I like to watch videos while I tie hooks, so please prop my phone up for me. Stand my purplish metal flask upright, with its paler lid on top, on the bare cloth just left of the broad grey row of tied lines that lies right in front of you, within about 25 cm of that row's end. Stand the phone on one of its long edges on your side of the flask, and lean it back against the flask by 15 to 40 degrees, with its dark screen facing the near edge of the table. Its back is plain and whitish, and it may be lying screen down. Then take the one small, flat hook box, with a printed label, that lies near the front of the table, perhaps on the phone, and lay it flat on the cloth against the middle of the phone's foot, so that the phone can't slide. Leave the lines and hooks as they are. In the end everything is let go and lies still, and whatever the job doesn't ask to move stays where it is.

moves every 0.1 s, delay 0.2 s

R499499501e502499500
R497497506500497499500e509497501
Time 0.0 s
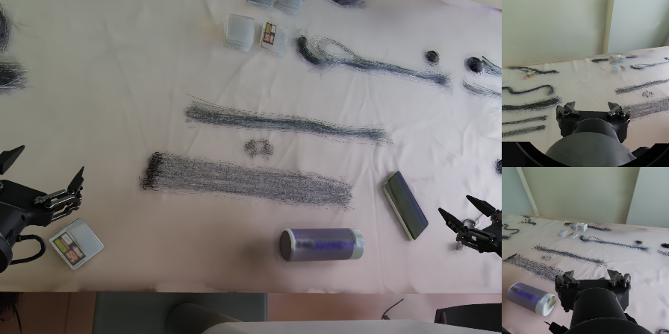C567 R669662288468558575593502538090e637640164 L475658291522558579596501473090e474618146

R492494511501493497500e519494503
R488492516501490495500e528490504
R484491520500488494500e537486506
R478490522500485494500e545481509
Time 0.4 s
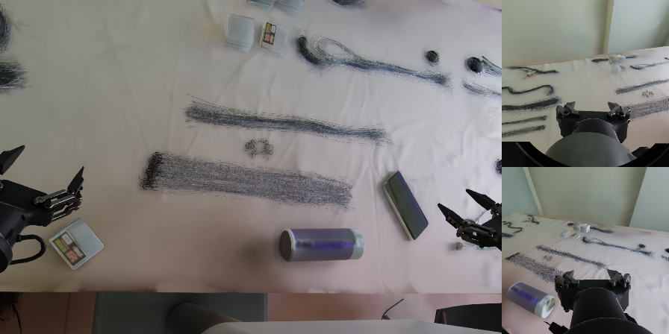C567 R666659292464558573589499545090e643638165 L475658291522558579596501473090e474618146

R472491522500482493500e550476513
R468495520499480492500e554470517
R463498518498478492500e556465522
R459502513497478492500e556459527
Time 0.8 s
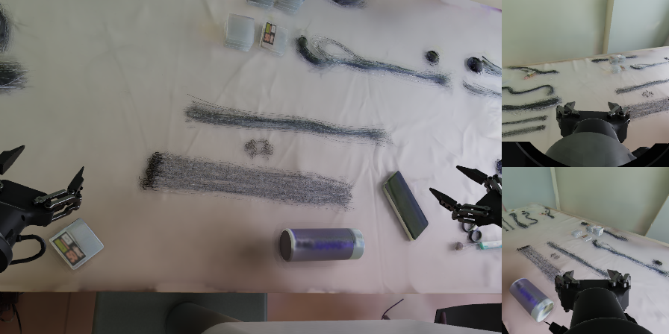C567 R655655301453561564576491565090e661629170 L475658291522558579596501473090e474618146

R457507507495477492500e554454532
R455513499493477492500e551449538
R458517493492478492500e546445543
R461522484491478492500e540443547
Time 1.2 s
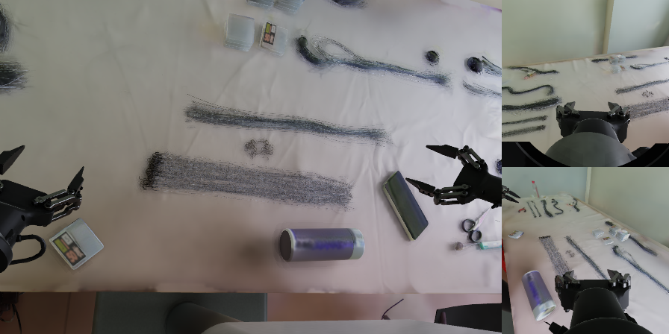C567 R637657306442569544551489585090e681612181 L475658291522558579596501473090e474618146

R466526478489479492500e533441551
R472529473488480492500e525441555
R480529469488482492500e517441556
R488529466488484491500e510443555
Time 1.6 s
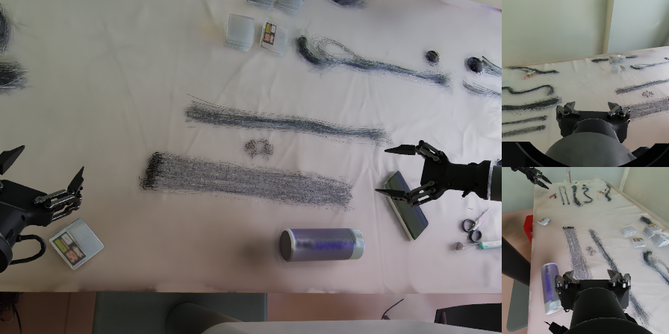C567 R621666298439578516524498597090e695590200 L475658291522558579596501473090e474618146

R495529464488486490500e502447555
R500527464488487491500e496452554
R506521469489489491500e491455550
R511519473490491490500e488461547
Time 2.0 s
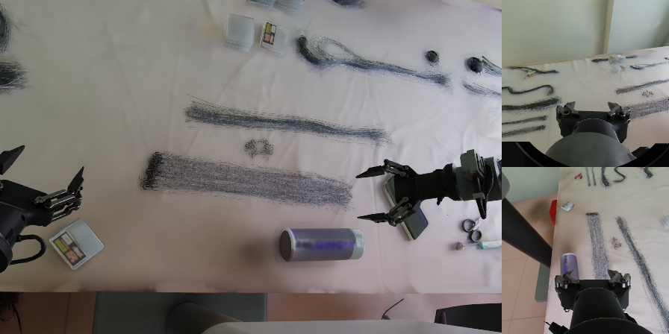C567 R617677284446584492505513599090e698570220 L475658291522558579596501473090e474618146

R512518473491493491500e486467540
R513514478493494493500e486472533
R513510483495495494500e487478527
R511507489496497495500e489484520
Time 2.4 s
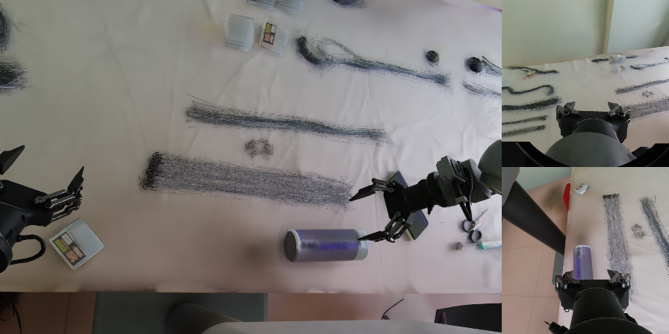C567 R620683274457587476497525597090e694556236 L475658291522558579596501473090e474618146

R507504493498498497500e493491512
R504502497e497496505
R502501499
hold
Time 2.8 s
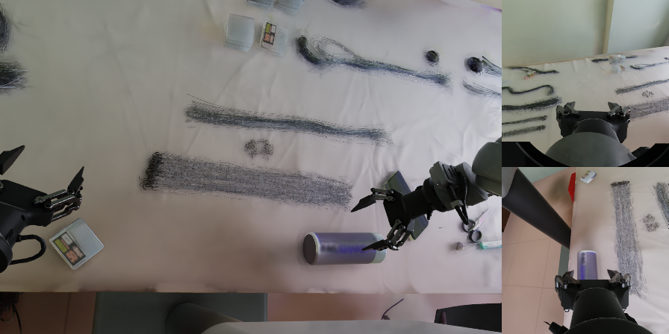C567 R623685271462588472496529596090e692551241 L475658291522558579596501473090e474618146

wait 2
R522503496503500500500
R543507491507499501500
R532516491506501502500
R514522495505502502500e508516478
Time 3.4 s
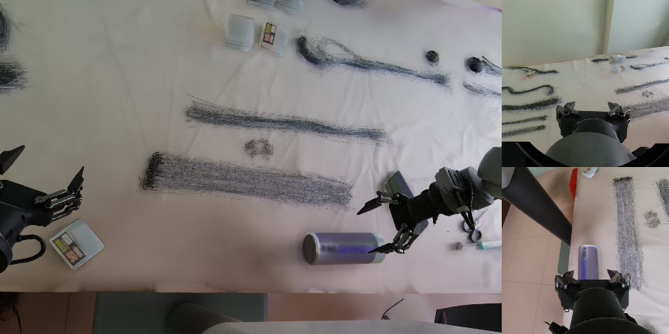C567 R634688267463590476493524597090e694554235 L475658291522558579596501473090e474618146

R499529492503501501500e508532485
R488535490
R482533489
R487531485
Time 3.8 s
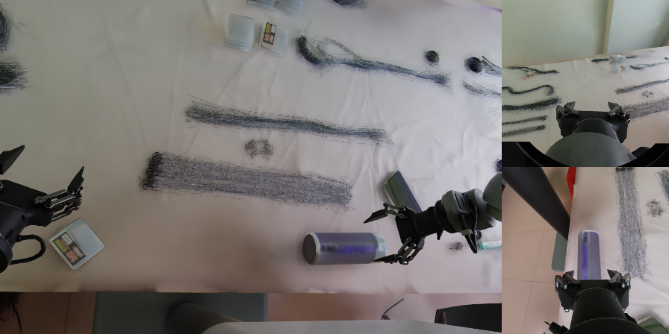C567 R634697267462590481494518598090e696560229 L475658291522558579596501473090e474618146

R494522486497500500500
R498514491
R500507496
R500502498
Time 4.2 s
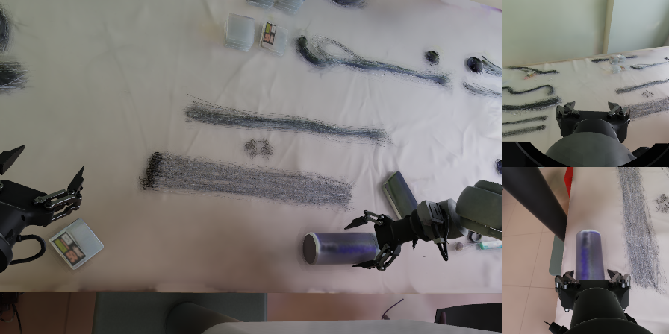C567 R630706263460590480495520598090e695564236 L475658291522558579596501473090e474618146

R500500500500500499460
R500500500500500500460
R499500500500499500460
R500500500500500500460
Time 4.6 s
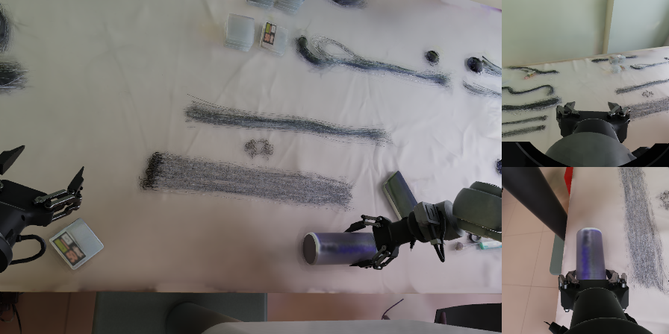C567 R630707263461590480495520598074e695564237 L475658291522558579596501473090e474618146

R500500500500500500460
R500500500500500500460
hold
hold
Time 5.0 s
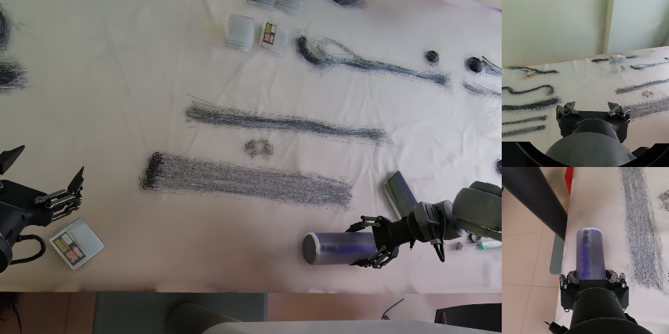C567 R630707263461590480495520598074e695564235 L475658291522558579596501473090e469617148

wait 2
R498482500 L504494506498508501495
R497465501500499501490 L507488511496516503495
R482464509503494505490 L504485515496518504491e432480532
R473472517505490507490 L504486514495518504493e432471536
R470481513504485507490 L504489513494518504490
R468487510504482507490 L504488514495518504493
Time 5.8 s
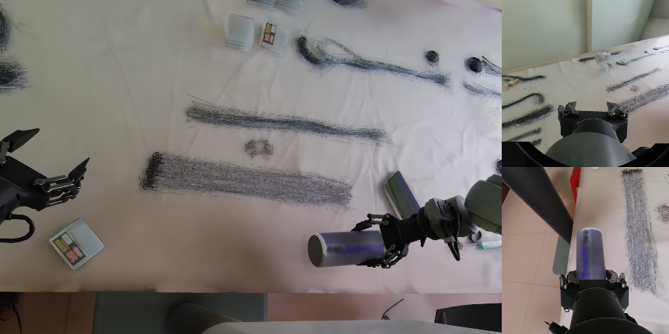C567 R625695264459589478486518597074e696563231 L480653296538563567586502449080e450611159

R468490508503481507490 L504487515496518504491e451463546
R468490508503481507490 L504486515496518503494e455457548
R469491510503482507490 L503488513495518504491
R468490510503482508490 L502488514495518504493
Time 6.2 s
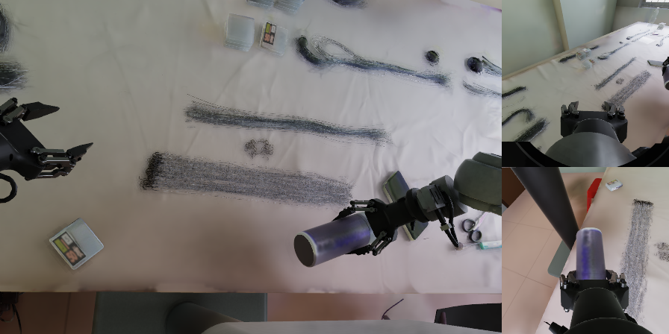C567 R612690269456585472461509591074e691558246 L484647301552570550568501427070e430598178

R467491511504481508490 L504486515495518504490
R467491511504481507490 L503486516495517504493
R466490511504482507490 L504486516495518503491
R466490511504482508490 L504487516495518503494
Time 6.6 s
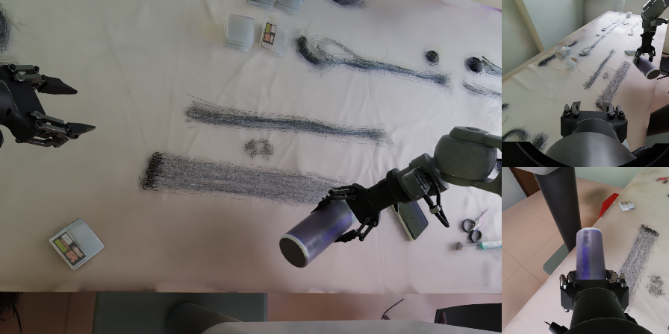C567 R599686273455582465438499578074e683556260 L487641306559576528545498411058e420583200

R466490511504482508490 L503488516496517504491
R466490511504482507490 L503488514496516503493
R465490512504481508490 L501492510496511502494
R465490512504481508490 L499495508497507502500
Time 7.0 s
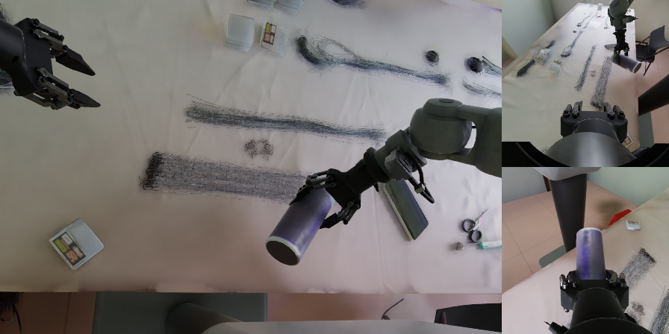C567 R587682277456579458421487559074e673556272 L490635311561579507520494402048e418569221

R466491512505483508490 L499498504499504501500
R465490511505483508490e480513518 L499500502
R468492509507485509490e491517510
R469494508509488512490
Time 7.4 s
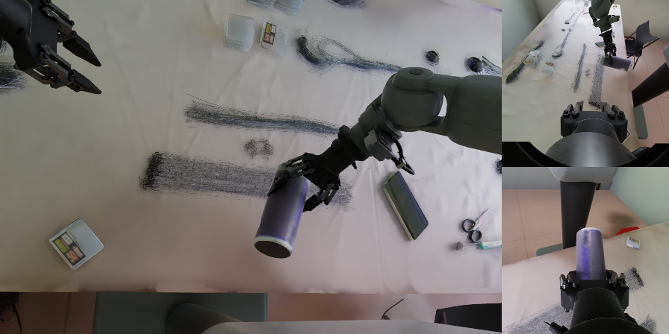C567 R573678283459578452409473532074e664559281 L490634313559580501513492401045e419563229

R473495505510490513490
R475496505512491512490
R475495503512491513490
R475494502511491513490
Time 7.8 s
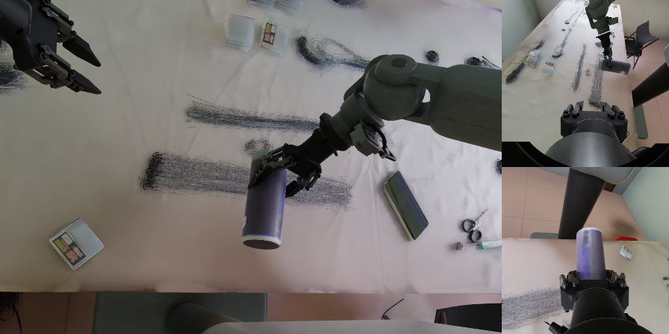C567 R564677286455579458411457514074e664564282 L490634313559580501513492401045e419563229

R475494502511491513490
R475494502511491513490
R475494502510491513490
R475494502511491513490
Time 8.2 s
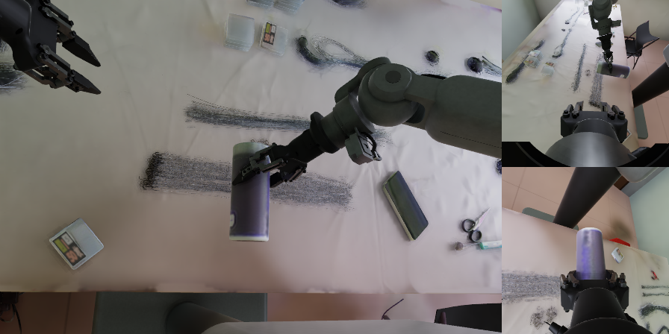C567 R555676289447578466419441492074e666570281 L490634313559580501513492401045e419563229

R475494502511491513490e498506502
R475494502511491513490e495501504
R477495503511490512490
R476494503511491513490
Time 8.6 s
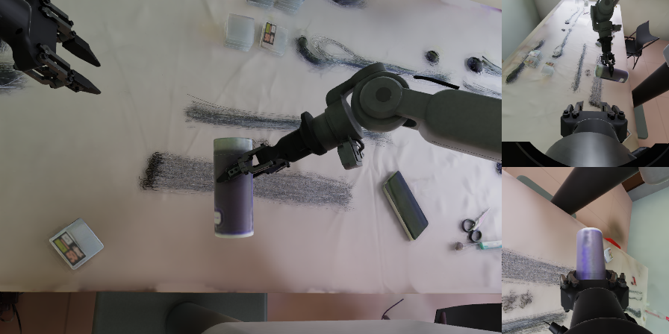C567 R546676291438573472433432470074e666575281 L490634313559580501513492401045e419563229

R475495503511491513490e490500507
R476495503511491512490e487495510 Le501494501
R478496504512490511490 Le501494501
R476495505512491512490
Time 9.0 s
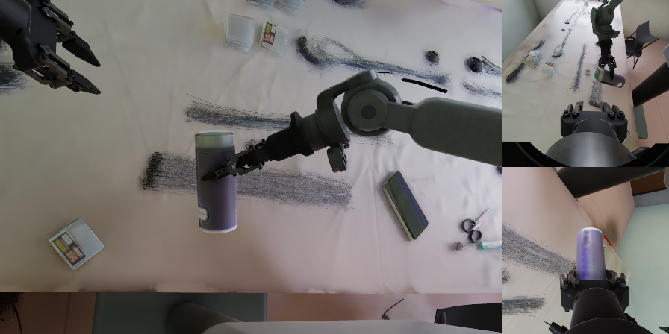C567 R536674293429566476454430446074e663577283 L490635313559580501513492401045e419563229

R472497505513492511490
R468498504514493510490e483505510
R463499503516496509490e480505512
R461503502517497507490
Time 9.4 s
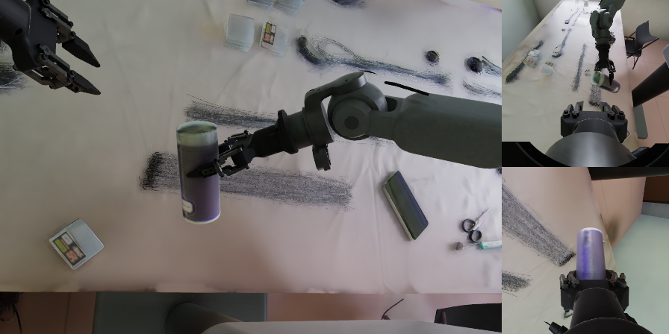C567 R527674296423560481468437430074e659579286 L490634313559580501513492401045e420562229

R459503498517496507490
R457502498517496507490
R456501499517497507490
R456501501517497508490
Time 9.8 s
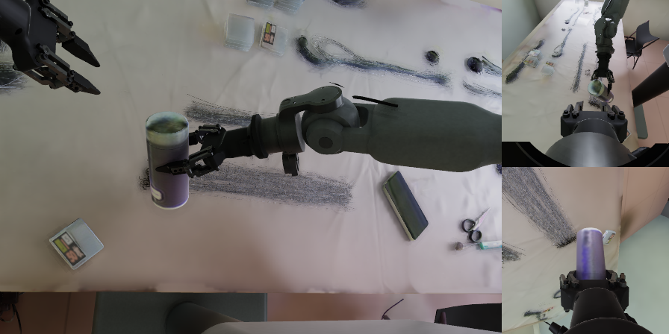C567 R513677300418557494475456414074e650583290 L490634313559580501513492401045e420562229

R457501501518497508490
R457502502518498507490e464513510
R457504500517497507490e462513509
R458504499518496506490
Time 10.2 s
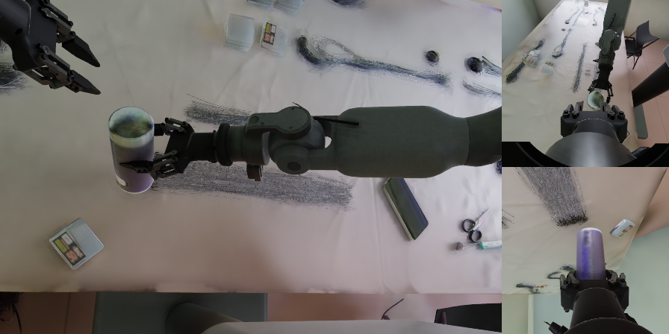C567 R496678303413549508480479404074e639590294 L490634313559580501513492401045e420561229

R466508499514498505490 Le501494501
R472511498510498505490 Le501494501
R484512498505499503490
R493509498e498518495
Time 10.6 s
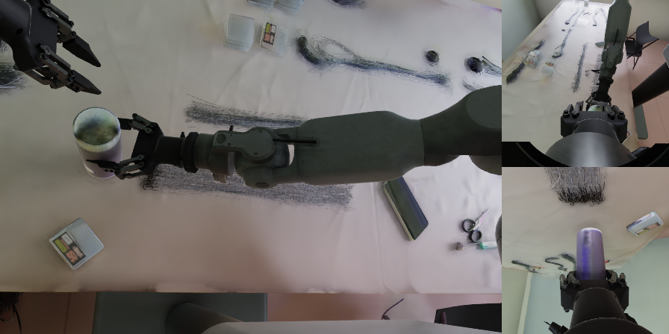C567 R483682305410541514484499401074e628596295 L490634313559580501513492401045e420560229

R496502499e504512495
R497497501
R498495503
R498495502
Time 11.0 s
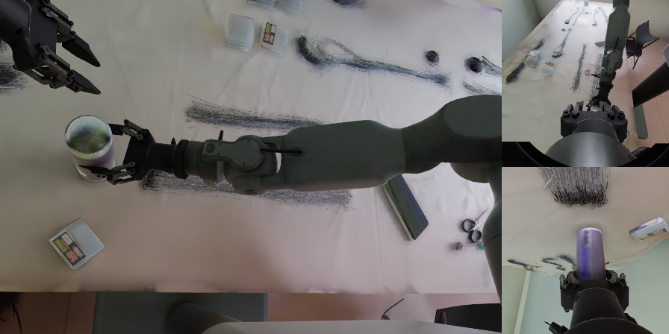C567 R482686304410541515484500401074e626600294 L490634313559581501513492401045e420560229

R497495501
R498496501
R499497501
hold
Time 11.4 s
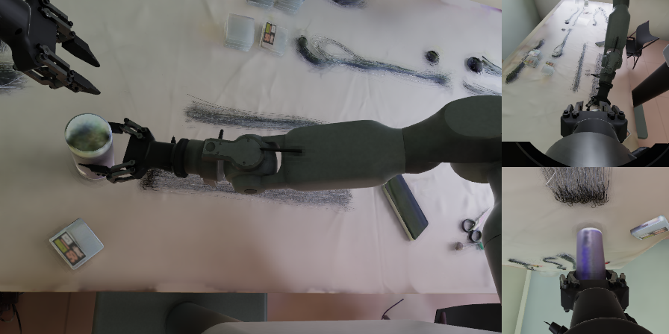C567 R482685304410540515484500401074e626601294 L490634313559580501513492401045e420560229

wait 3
R500502500
R500504500
R500506500
R500506498
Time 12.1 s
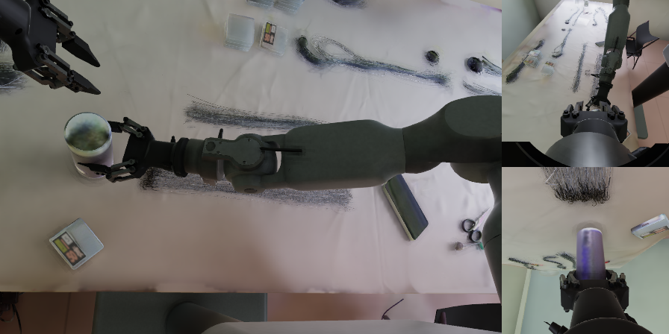C567 R482685305409540515484500401074e626601294 L490634313559580501513492401045e420560229

R499507497e505513494
R500508497e506515493
R501507499
R501507500
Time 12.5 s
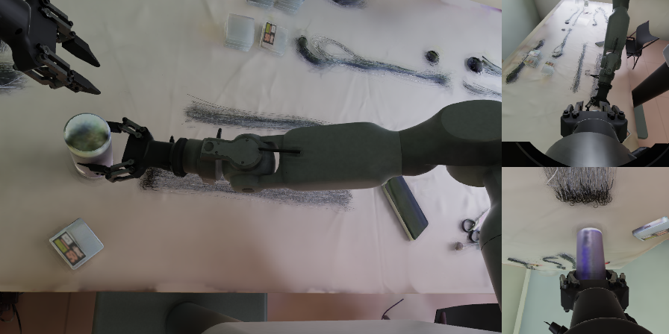C567 R481686304409539514485500401074e626603293 L490634313559580501513492401045e420560229

R501507499
R501509499
R502511498e503512494
R500500500500500500490
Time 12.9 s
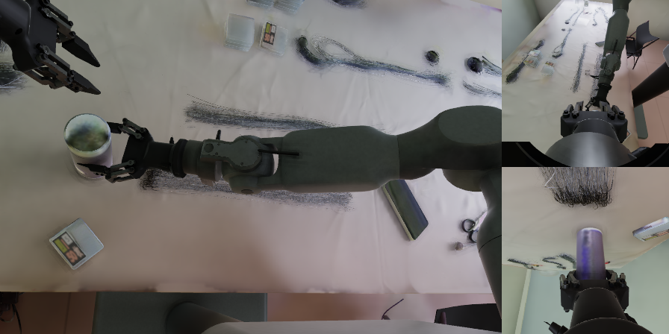C567 R481687305409538515484500401074e627606292 L490634313559580501513492401045e420560229

R500500500
hold
R500502498
R500502498
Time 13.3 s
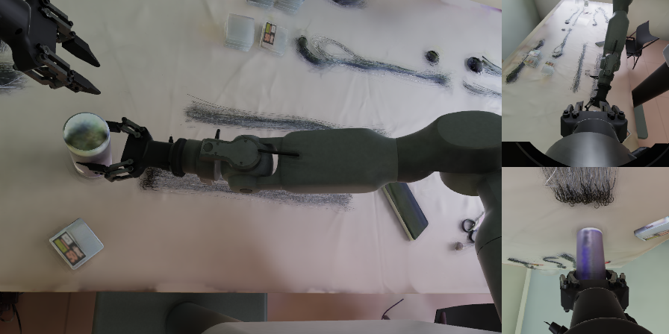C567 R481687305409538515484501401074e627608291 L490634313559580501513492401045e420560229

R500503498
R500503499
R500503499
R500503499
R500503499501499500516e503507496
R501503499501499500516e503507496
R502503500499501499514
R503503501500500499505
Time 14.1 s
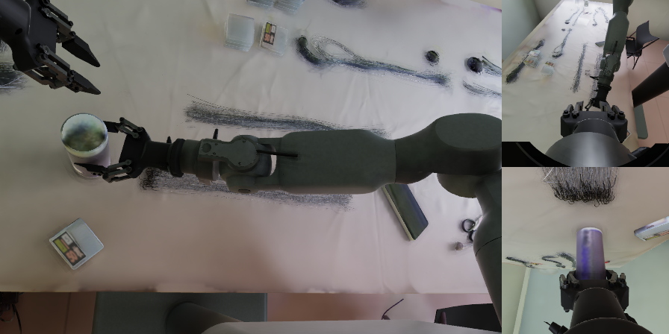C567 R480687305409538515484501401087e628609290 L490634313559580501513492401045e420560229

hold
hold
R501501502
R521492498
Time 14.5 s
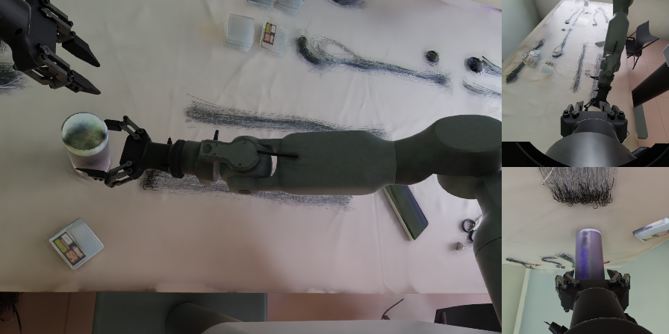C567 R480687304409538514485501401089e630608290 L490634313559580501513492401045e420560229

R543483494
R554483495496504500500
R555486497492508501500
R552493496486511502500
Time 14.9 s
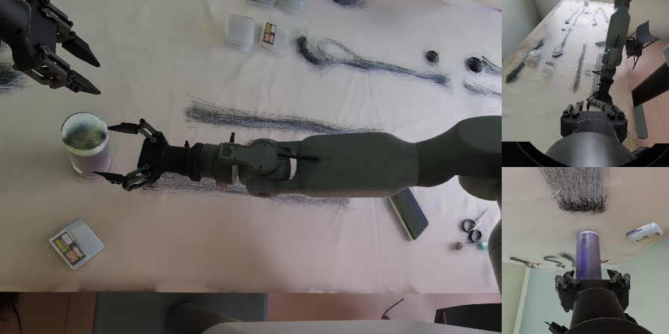C567 R493682302409538515483499401089e640605288 L490634313559580501513492401045e420560229

R550498498482514502500e542489482
R550501497480516503500e540490480
R551501496479517503500
R553502497478518503500
